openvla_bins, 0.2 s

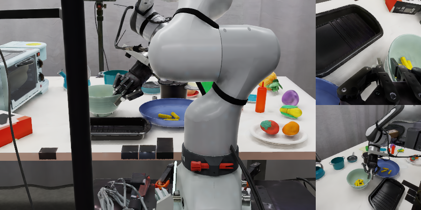R -152 -17 1374, -67 73 -14, -67 -51 55, 23. Camera 480, 0 -95 -31

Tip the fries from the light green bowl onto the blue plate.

128 127 128 128 128 128 0
